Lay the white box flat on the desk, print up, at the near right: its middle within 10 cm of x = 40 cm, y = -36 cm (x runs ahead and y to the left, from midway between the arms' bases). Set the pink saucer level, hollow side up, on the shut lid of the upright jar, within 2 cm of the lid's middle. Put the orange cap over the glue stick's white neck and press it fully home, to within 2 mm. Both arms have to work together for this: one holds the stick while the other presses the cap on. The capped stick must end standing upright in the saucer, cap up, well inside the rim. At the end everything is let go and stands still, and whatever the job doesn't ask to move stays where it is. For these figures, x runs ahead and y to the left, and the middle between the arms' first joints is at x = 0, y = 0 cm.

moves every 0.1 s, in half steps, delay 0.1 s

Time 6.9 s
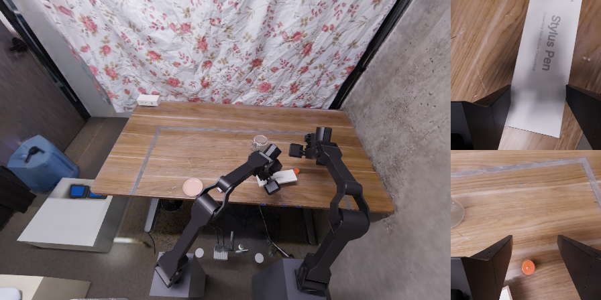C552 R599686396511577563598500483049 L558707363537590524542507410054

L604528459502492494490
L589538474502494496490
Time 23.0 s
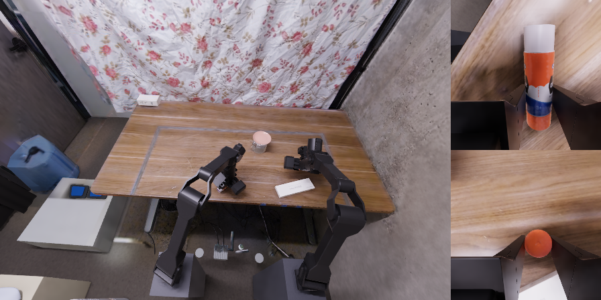C552 R596705388508587549599500484022 L507719366498600498436501577023

hold
L500492500
L498484498
L500460500
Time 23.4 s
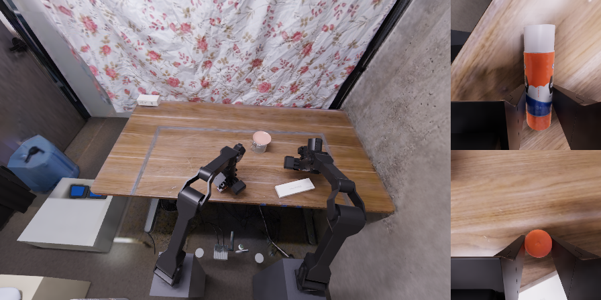C552 R596705388508587549599500484022 L507716366498600498436501577023

L500444500
L500450500
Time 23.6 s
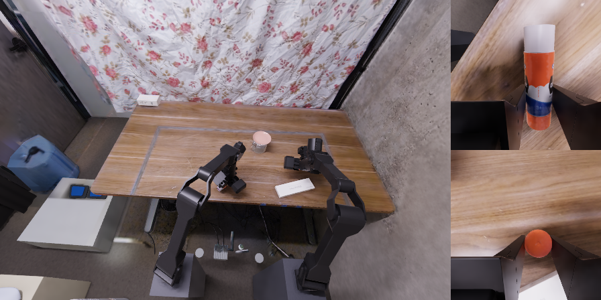C552 R596705388508587549599500484022 L507711366498600498436501577023

L500464500
L500484500
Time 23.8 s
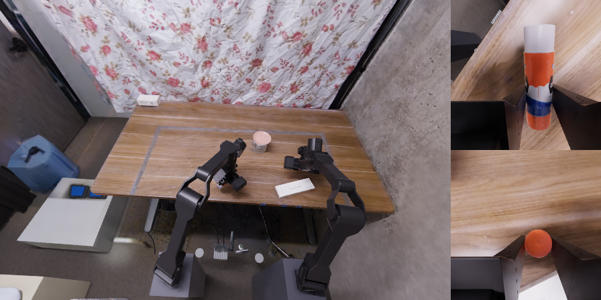C552 R596705388508587549599500484022 L507708366498600498436501577023

L500494500
hold
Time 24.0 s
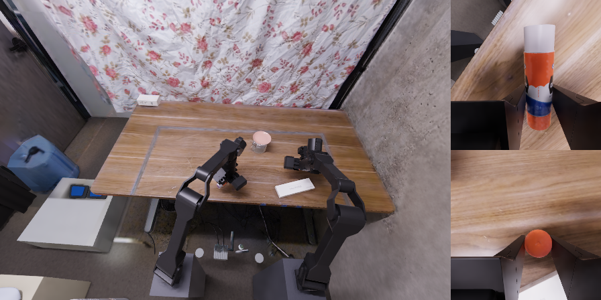C552 R596705388508587549599500484022 L507708366498600498436501577023

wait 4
L502498500504510498490
L504496500508518494490
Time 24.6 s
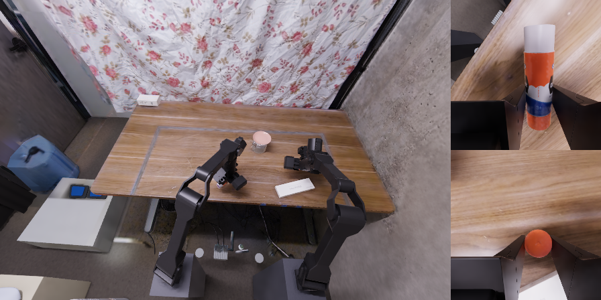C552 R596705388508587549599500484022 L507707366499600499439500579023

R488494497498494500490 L510494502516538489490
R476488493498490498490 L514492503523552487490
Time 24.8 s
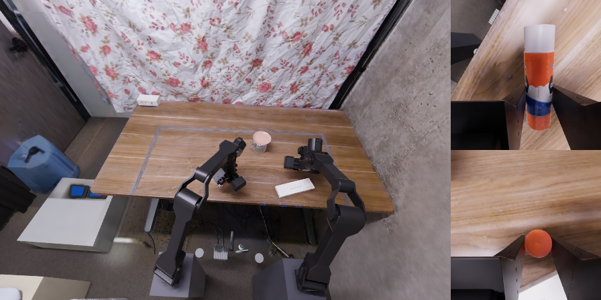C552 R595705388507587549599500486022 L508707366504600505451497587023

R451478486498478498490 L516490503529562487490
R429466481500470500490 L518490503531564487490
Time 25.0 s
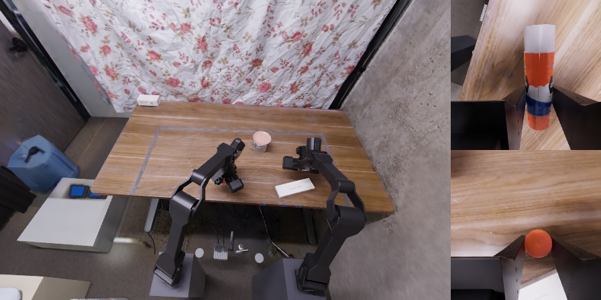C552 R589702386503587549600500494022 L510706366511599514471490595023

R417462478498464500490 L518488503536564490490
R415460478498462500490 L516488503538562492490
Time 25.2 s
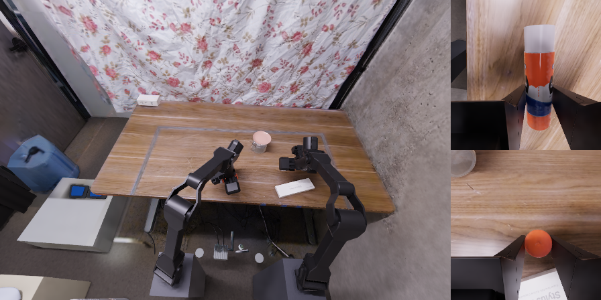C552 R581698384497588548600500507022 L512704367518596522492479597023

R415460478500462498490 L516490503540560494490
R415458478500462498490 L516490501540558496490
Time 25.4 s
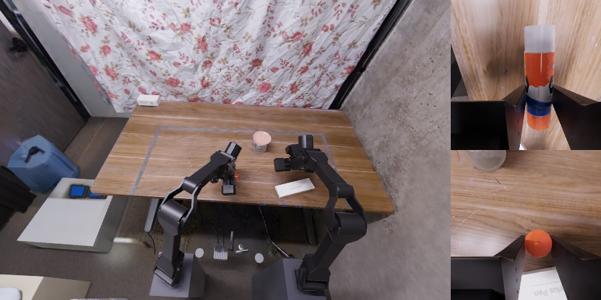C552 R574695382492588547599500517022 L513704367524593529507469595023

R415458478500460500490 L516488501542556498490
R415458476500460500490 L516486503546556500490
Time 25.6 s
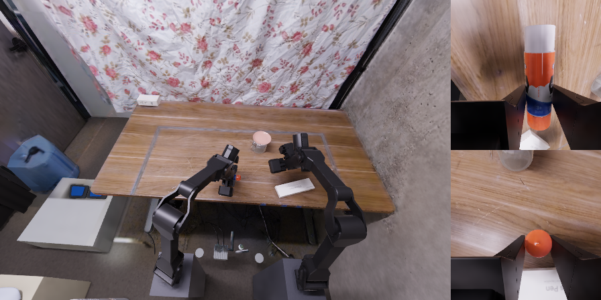C552 R565691379486588545595500530022 L515702366531588536525456586023

R415458476500460500490 L516488503550554504490
R417458478500460498490 L516486503552552506490
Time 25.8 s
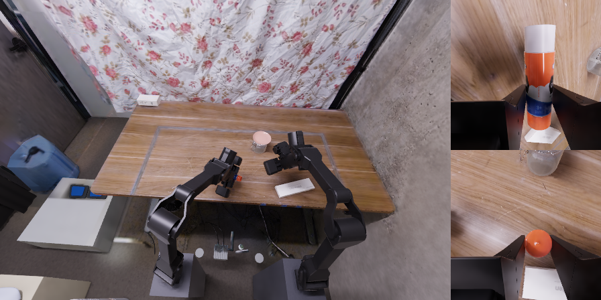C552 R556686377479588543590500543022 L516701367538581544540443571023

R417458478500460500490 L516488501552550508490
R417456476502460500490 L516486501552548508490
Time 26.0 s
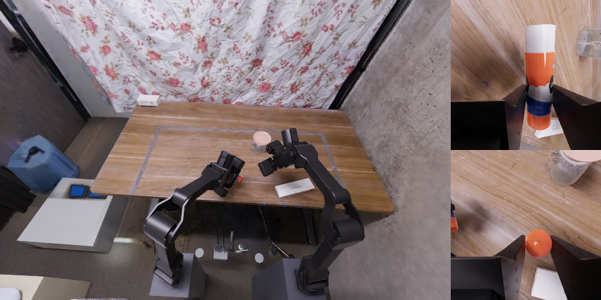C552 R548682374473588540583500555022 L518700367545574550553433552023

R415458476502460500490 L516486501556546509490
R415460476502460500490 L516486501558542509490
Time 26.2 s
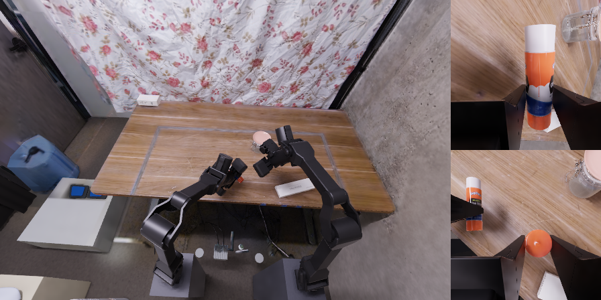C552 R539678371468587536575500566022 L520699367551566555562427529023

R419460478502462500490 L516486501561540511490
R423462477500464500490 L516486501561536513490
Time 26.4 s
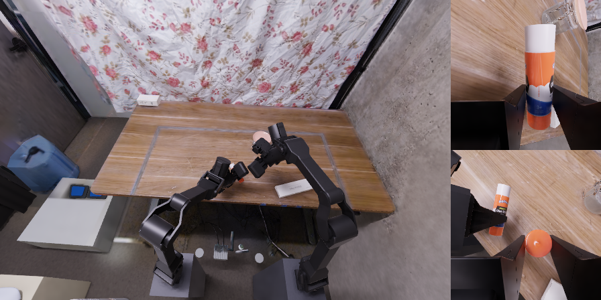C552 R531674369463587532565500576022 L521698367558555560567426505023

R443472485500474500490 L516488499563534515490
R461484488500482500490 L516486499565530513490
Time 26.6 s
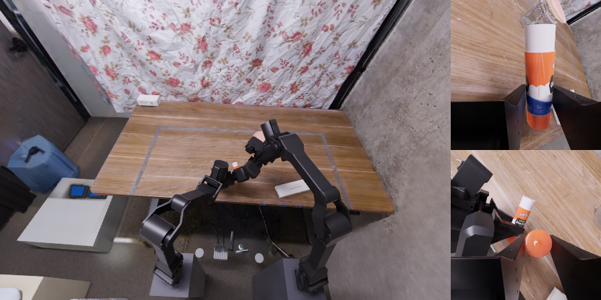C552 R524670366460587528556500583022 L523697367562545564569431481023

R484492497500492500490 L516488499565526515490
R494498498 L514486501567524515490
